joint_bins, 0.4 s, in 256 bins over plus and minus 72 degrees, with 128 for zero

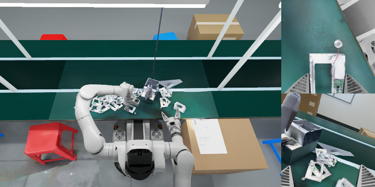R joints -155 5 6 -166 -21 -23 16, 367 -260 180, 93 0 -36, 13 -93 34, 119. L joints -23 28 125 -106 -34 36 -52, 463 78 46, -1 -1 -100, -89 46 0, 61. Camera -162 14 1359, 51 -3 -86, -2 -100 2

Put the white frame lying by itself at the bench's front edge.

128 128 128 128 128 128 128 253 134 141 118 111 104 164 151 122
